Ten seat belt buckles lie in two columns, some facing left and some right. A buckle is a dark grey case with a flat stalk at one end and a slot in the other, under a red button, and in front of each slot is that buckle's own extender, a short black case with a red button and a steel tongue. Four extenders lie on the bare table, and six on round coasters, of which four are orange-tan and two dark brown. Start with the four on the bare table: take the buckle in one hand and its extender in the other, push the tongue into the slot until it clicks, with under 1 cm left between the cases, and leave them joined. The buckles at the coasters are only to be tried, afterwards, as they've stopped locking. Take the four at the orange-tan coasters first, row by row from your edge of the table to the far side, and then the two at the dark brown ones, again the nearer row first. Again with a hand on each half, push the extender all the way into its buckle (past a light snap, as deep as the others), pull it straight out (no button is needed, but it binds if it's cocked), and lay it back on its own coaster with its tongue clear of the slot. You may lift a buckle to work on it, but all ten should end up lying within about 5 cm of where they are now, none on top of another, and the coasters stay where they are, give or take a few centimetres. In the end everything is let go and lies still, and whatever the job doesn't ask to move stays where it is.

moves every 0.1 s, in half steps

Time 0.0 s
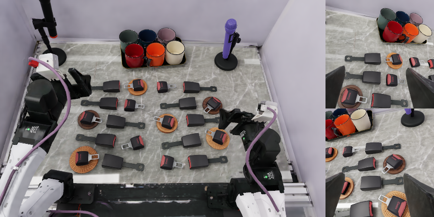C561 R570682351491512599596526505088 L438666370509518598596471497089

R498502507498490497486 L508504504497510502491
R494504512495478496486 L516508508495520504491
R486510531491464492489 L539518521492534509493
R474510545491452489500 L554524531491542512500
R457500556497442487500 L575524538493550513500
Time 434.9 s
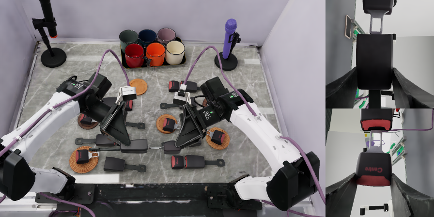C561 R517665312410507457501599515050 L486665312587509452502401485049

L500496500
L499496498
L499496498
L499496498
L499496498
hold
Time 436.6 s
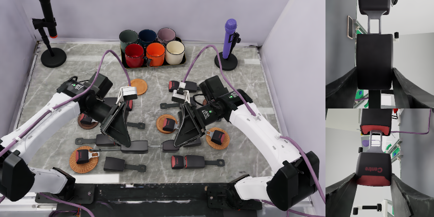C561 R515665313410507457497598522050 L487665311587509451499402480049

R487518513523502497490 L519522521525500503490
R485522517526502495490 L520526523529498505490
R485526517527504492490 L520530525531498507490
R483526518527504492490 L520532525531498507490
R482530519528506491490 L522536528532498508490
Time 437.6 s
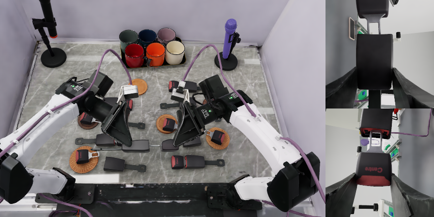C561 R515664313410505456494597524050 L488664311587509451498403477049

R470536533541506491490 L535540539542498503490
R469538534541506491490 L536540540544498501490
R469538534541506491490 L536542540544498501490
R473536534537508489490 L531540537536498505490
R484530535529514488490 L517536532523492510490
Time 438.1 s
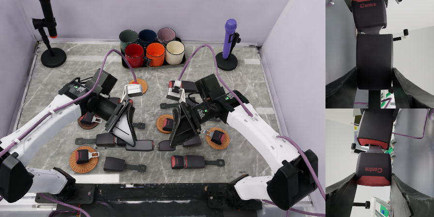C561 R513666314411507454491595531050 L490665312586510450492406467049

R488528530525514486490 L514534532520492513490
R488528530525514486490 L514534532520492513490
R488528530525514486490 L514534532520492513490
R488528530525514486490 L514534532520492513490
R488528530525514486490 L514534532521492511490
R488528530525514486490 L514534532521492511490
R488528530525514486490 L514534532521492511490
R488528530525514486490 L514534532521492511490
R488528530525514486490 L514534532521492511490
R488528530525514486490 L514534532521492511490
R500500500500500500490 L500500500500500500490
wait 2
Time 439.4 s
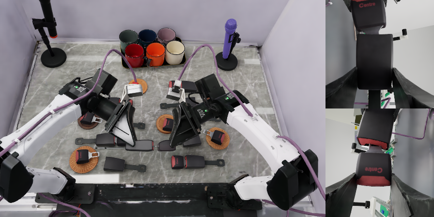C561 R513665314412506454490594531050 L490665312586509449491406468049

L501506502
R500504503 L502506503
R498504501 L502506503
R498504501 L501506504
R500504503 L500506503
R499512506501504492490 L501514507503494510490
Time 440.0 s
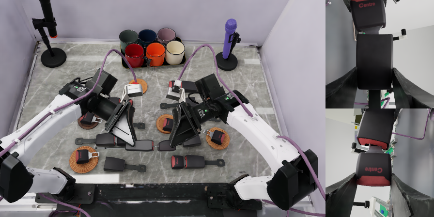C561 R513665314412505453489594531050 L490665312586509449491406469049

R499518508500508487490 L501522512502492516490
R499522511501510482490 L501526514503490520490
R499522511501510482490 L503526513505490519490
R500524513498510478490 L501528514501488524490
R499524516497512477490 L499530516500486526490
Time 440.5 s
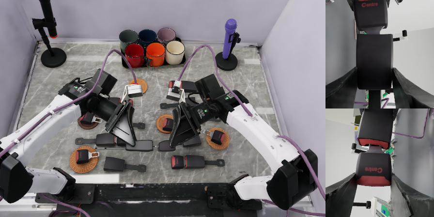C561 R513666314412507454492595530050 L490666312586512450496405470049

R500518513495510481490 L499524516497488520490
R500512510497508487490 L500518510498492514490
R501508507500506490490 L500512510499494508490
R501508507499506493490 L500510510501496507490
R499508506501504492490 L500510510502496506490
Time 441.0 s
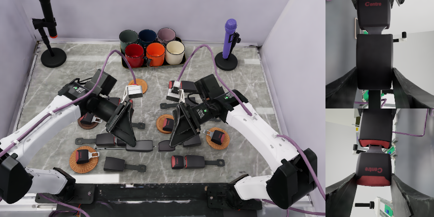C561 R513666314411508454495596527050 L490666312586513451499404472049

R499508506501504492490 L499510508502496506490
R499508506502504493490 L500510510502496506490
R501508507502506493490 L500510510502496506490
R501508507502506493490 L500510510502496506490
R501508507502504493490 L500510510502496506490
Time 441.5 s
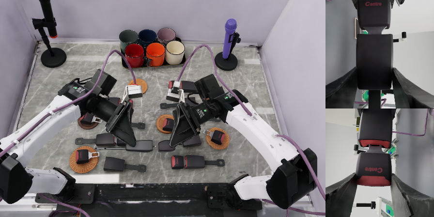C561 R512666314411508454495596526050 L490666312586514451500404472049

R499508506504504495490 L502510509502496506490
R501506504504504495490 L502508509504496505490
R501504504 L502506506
L501502504
hold
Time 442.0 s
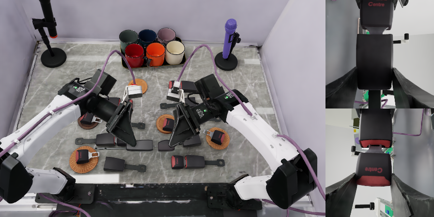C561 R512667314411511456498596528050 L490668313587517453503404472049

hold
hold
hold
hold
hold
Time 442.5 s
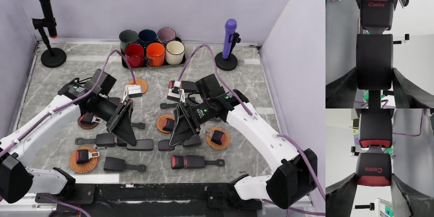C561 R513667315411511456499596528050 L490668313587517453503404471049

hold
R497500500503500500490 L501500502
R497502502506500501490 L502502503504500499490
R494504505508498501490 L506504505506502498490
R491506507510498503490 L509504508510502497490
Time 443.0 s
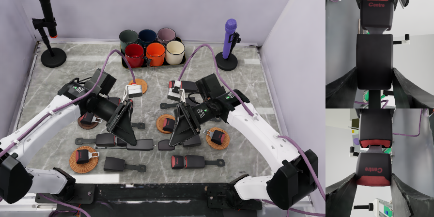C561 R513667315411512457499596529050 L490668313587517453503404471049

R489506509511498504490 L510506510512502496490
R487508513511498504490 L513508513513502497490
R485510514514498505490 L514508515515502496490
R484510515514498505490 L515508516516502495490
R484510515514498505490 L515508516516502495490
R484510515514498505490 L515508516516500495490
R485510514514498505490 L515508516516500495490
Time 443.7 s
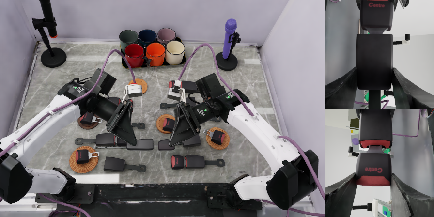C561 R513667315411513457499595530050 L490668314587517454502405470049

R485510514514498505490 L515508516516500495490
R485510514514498505490 L515510516515502496490
R485510514514498505490 L515510516515502496490
R485510514514498505490 L515510516515502496490
R485510514514498505490 L515508516515502496490
R485510514514498505490 L515508516515502496490
R485510514514498505490 L515508516515502496490
R485510514514498505490 L515508516515502496490
R485510514514498505490 L515508516515502496490
R485510514514498505490 L515508516515502496490
R482510516516498505490 L518510517518502497490
R479510516519498505490 L520512520521502494490
R477512520524498504490 L523512523524502494490
R474514522528498506490 L527514525528502494490
R473514524529498505490 L529514528529502492490
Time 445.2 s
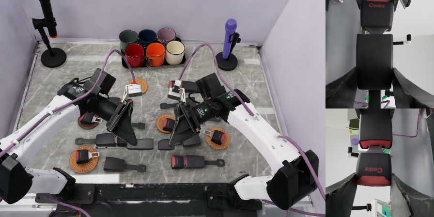C561 R513667315410513458500595531050 L490668314587518454503405469049

R471514525531498507490 L532514528531502491490
R471512525531496507490 L531512527531502491490
R471512525529496508490 L531510527530504490490
R472510522529496508490 L530510525530504490490
R475510517522496508490 L526508520522504493490
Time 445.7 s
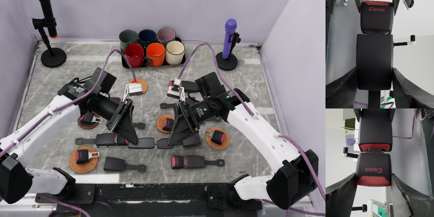C561 R512668316410516459500594535050 L491668315587519455502406465049

R475510517522496508490 L525508519522504493490
R475510517522496508490 L525508519522504493490
R476510518522496508490 L525508519522504493490
R475510517521496507490 L525508519522504493490
R475510517521496507490 L525508519522504493490
R475510517521496507490 L525508519522504493490
R475510517521496507490 L525508519522504493490
R475510517521496507490 L525508519522504493490
R475510517521496507490 L525508519522504493490
R483508518519498505490 L517506519521500494490
R491504517516502505490 L510504520518498494490
R497502512510502503490 L503502513510498497490
R504500505501502502490 L496500505503498498490
R507498499496502501490 L492498496494498502490
R511496494489502499490 L485496491488498504490
R514494489486502498490 L482494486484498505490
R517492487482504499490 L478492482481498505490
R517492487483502498490 L478492482481498505490
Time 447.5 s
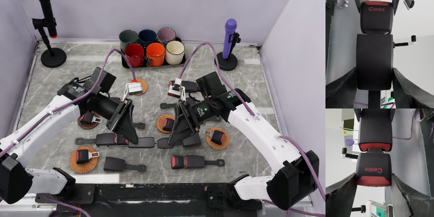C561 R512668317410516460500593536050 L491668316588519456502407464049

R521490484479504499490 L474490477475498507490
R524488482473504498490 L471488472471498508490
R524488482472504496490 L471488472471498508490
R526488478470504498490 L468488469468498507490
R527486476468504497490 L467486467463496508490
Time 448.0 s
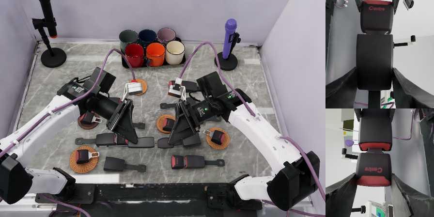C561 R512667317410516460501593536050 L491668316588518456502407464049

R527486476468504497490 L467486467465496507490
R527488476469504496490 L467486467466498508490
R524488476470502498490 L471488469469498506490
R511498481480498500490 L487488477478504502490
R504502489484496502490 L493490485484504499490
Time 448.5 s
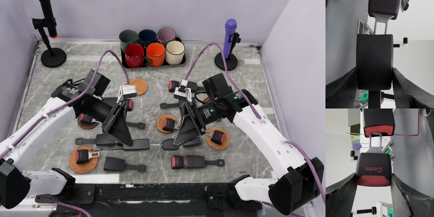C561 R516665314409514462504596527050 L487667313588518457508403475049

R502504493487498503490 L495492486488504497490
R500504497491498502490 L495492491490504497490
R498506501 L499494496495502496490
R498500504
R498500504
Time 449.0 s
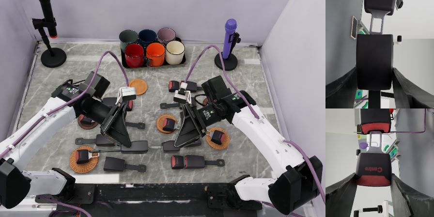C561 R516665313409511460503598521050 L486666311588515455506402480049

R498502504
R498500504 L502502503
L502502503
hold
hold
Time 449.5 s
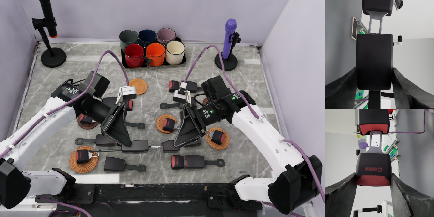C561 R516665313409511460503598522050 L487666311588514455505402479049

hold
hold
hold
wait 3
R507502499502504499490 L493504498501498502490
R512506499502508496490 L486506498502494503490
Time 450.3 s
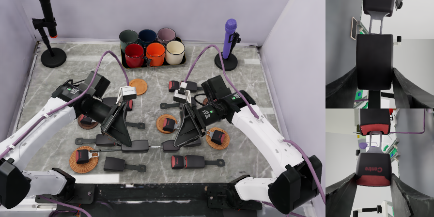C561 R516665314409511460503598522050 L487666312588514455506402480049

R509510511508508497490 L489510511508492501490
R502516519513506497490 L491512525516490501490
R497530542522508496490 L489520551527486499490
R496542566532512496490 L485530572539480498490
R496534561532512496490 L487528565534484499490
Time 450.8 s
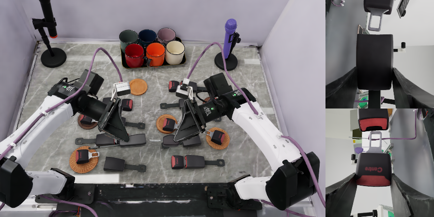C561 R516668320407514466505596527050 L484669318592516464507403475049

R496534566538510496490 L487528571538486501490
R492534572540508497490 L488530575542488503490
R489534577540508497490 L487528581542488503490
R488544585542508495490 L484532588544488504490
R485544585544506494490 L484532588545492506490
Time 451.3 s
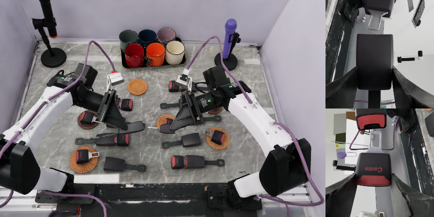C561 R515675332406521473508591542050 L482675331595520474508409460049

R484540588545506496490 L481532590546492507490
R483542592545506496490 L478536593546494507490
R484544593545506496490 L477538591546494507490
R483540592545504496490 L477538588545496509490
R481542593546504495490 L476540590546496510490
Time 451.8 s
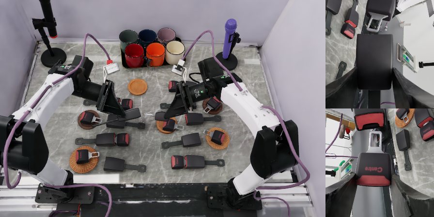C561 R511682348406527479510581558050 L479682346595525483512417445049

R481542593546502495490 L474540594547498509490
R480542589546502495490 L472538595547500509490
R479544590546502495490 L471540596549500510490
R477544588546502495490 L469542594547502512490
R476542587544502494490 L469540590547502512490
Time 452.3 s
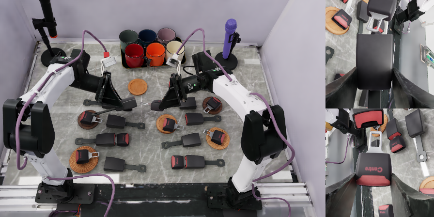C561 R507691363406532486512568572050 L475690361595530490515430431049

R474542588546502495490 L467542594547504512490
R474542588546500495490 L465544593548504513490
R475542585545500496490 L466544590548504513490
R470542586546500495490 L463546589548506513490
R468544583546500495490 L461546591548506513490
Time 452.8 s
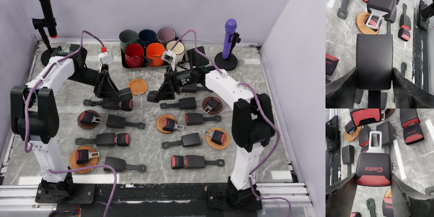C561 R504700377407536493514554583050 L470699375594535495516446418049

R466542580546500495490 L461544593547506515490
R462542582546498495490 L460548589547508515490
R462542585546500495490 L459548587548510516490
R464540584546500495490 L459548585548510516490
R462542582548500496490 L456552584548510516490
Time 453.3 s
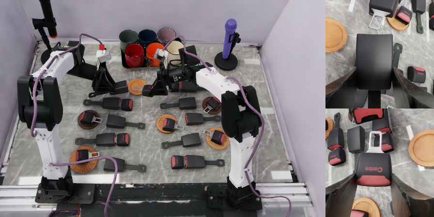C561 R498710390408539499514537592050 L464710389592539499515464408049

R461544583549500495490 L456554584548510516490
R461538581548500496490 L457550581546510517490
R460540582549500495490 L454552581547512519490
R458540583550500496490 L454554581547512519490
R460534579550502496490 L456548574545512519490
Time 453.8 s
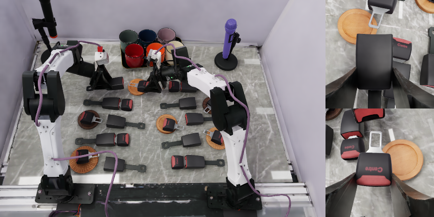C561 R493721402409540505514518597050 L458720402590544503511485402049

R467528568545502496490 L456546564539510518490
R475520560540504497490 L456538554535510516490
R482500549533504497490 L465520543528508514490
R487502538527504499490 L472520532521506511490
R488508527522502498490 L480524520516504511490
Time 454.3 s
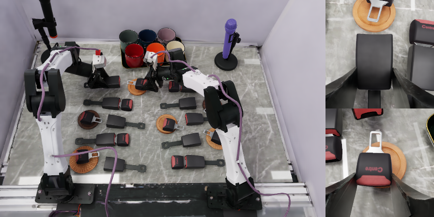C561 R490727409409540510514506599050 L454727408589546506508497400049

R489506521517502499490 L485520517512502509490
R491514517514502499490 L487526515509502508490
R491514515514502499490 L486530511506502508490
R491514515514502499490 L486536505505502509490
R493516513513502497490 L486534505503500508490
